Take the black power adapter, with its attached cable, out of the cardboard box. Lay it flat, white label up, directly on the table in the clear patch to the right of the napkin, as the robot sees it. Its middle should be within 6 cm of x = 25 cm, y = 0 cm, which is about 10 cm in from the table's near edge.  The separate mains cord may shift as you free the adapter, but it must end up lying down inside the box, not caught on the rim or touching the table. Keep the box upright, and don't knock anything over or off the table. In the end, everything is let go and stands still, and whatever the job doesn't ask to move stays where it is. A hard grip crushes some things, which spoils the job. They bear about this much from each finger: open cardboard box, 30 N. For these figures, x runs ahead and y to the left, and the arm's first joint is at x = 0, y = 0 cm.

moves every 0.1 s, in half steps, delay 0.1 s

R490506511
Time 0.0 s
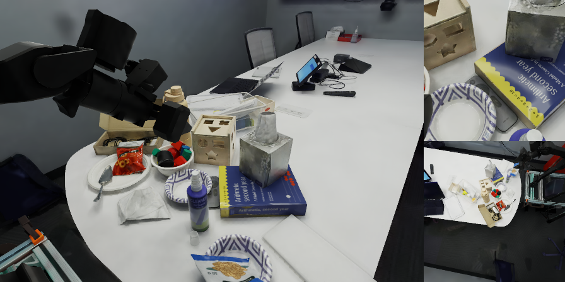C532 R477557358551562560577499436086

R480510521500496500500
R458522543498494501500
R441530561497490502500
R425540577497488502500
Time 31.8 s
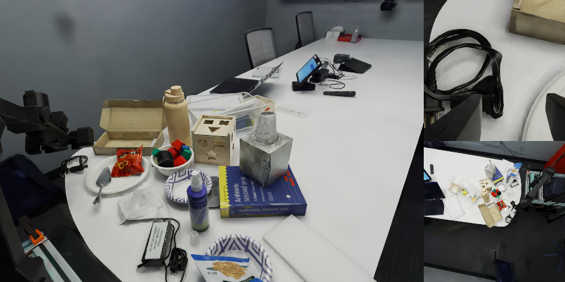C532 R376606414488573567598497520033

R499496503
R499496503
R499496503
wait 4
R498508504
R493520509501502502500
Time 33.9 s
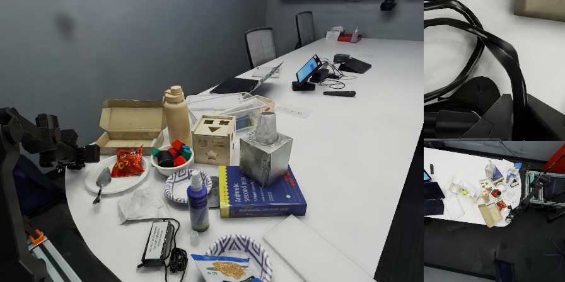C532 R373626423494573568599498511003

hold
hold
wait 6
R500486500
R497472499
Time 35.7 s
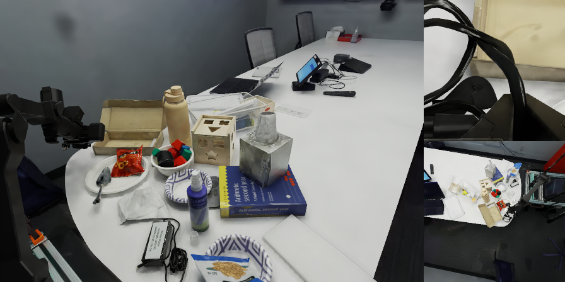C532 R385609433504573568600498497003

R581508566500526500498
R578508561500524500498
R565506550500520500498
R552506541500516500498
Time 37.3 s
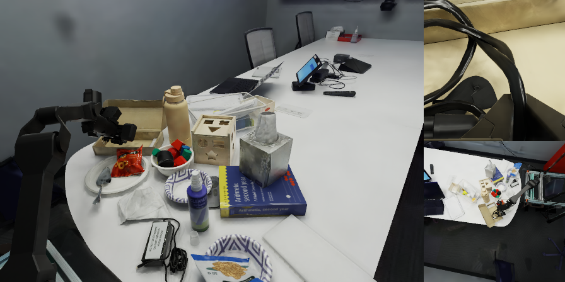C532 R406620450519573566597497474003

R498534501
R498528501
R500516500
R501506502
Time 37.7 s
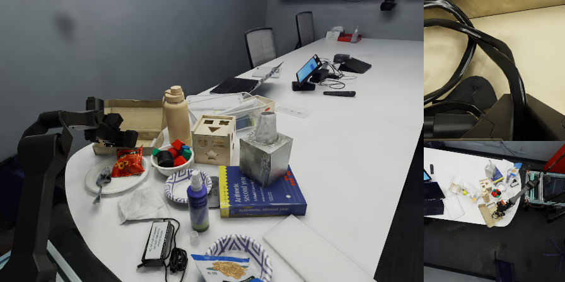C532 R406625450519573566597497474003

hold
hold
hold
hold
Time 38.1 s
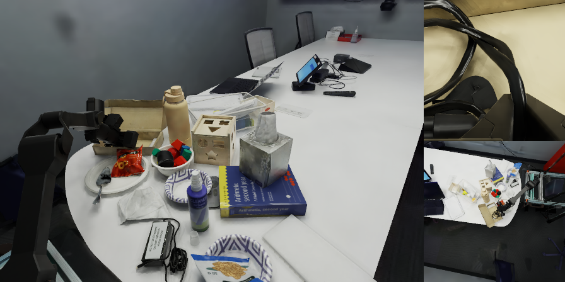C532 R406625450519573566597497474003

R499500498500502500524
R499500498500502500524
R500500500500500500520
hold
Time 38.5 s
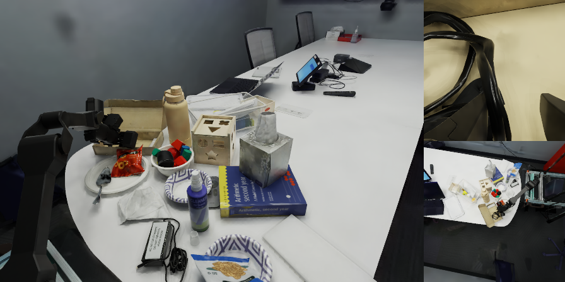C532 R405625450520573566596498474028

hold
hold
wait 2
R499486494
R496474486
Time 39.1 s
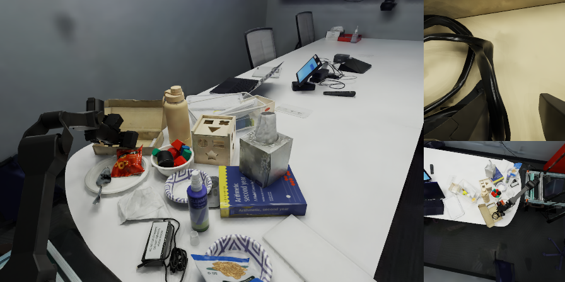C532 R406625450520573566596497474026

R494444474500500500505
R489422462500500500505
R489418462500502500506
R490428467
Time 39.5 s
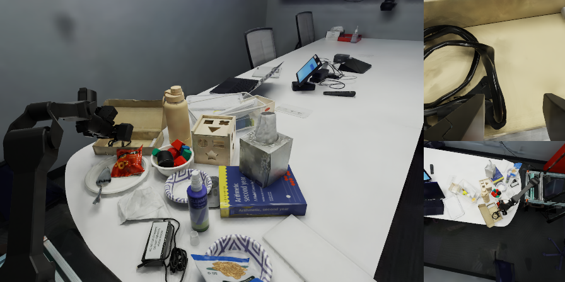C532 R404610444520572566596497474031

R495452475
R495466484
R499486494
R498496497
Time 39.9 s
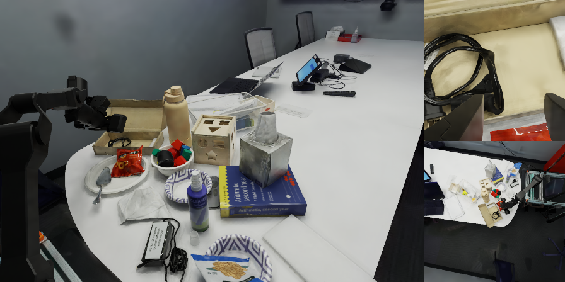C532 R403603440520573566596497473032

hold
hold
hold
hold
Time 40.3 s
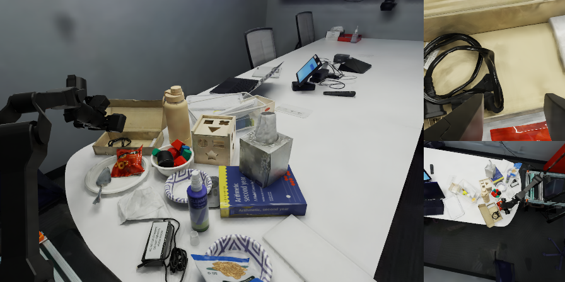C532 R403603440520573565596497473032

hold
hold
hold
hold
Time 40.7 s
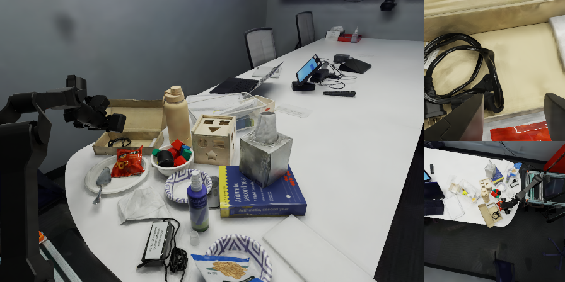C532 R403603440520573566596497473032

hold
hold
hold
hold
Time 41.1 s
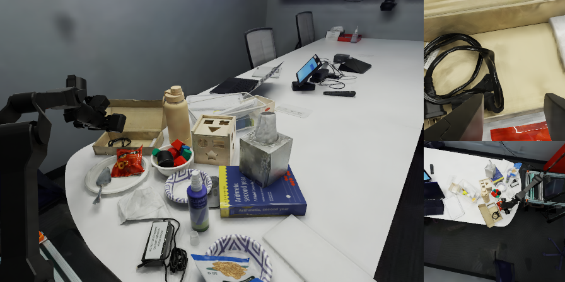C532 R403603440520573566596497473032

done
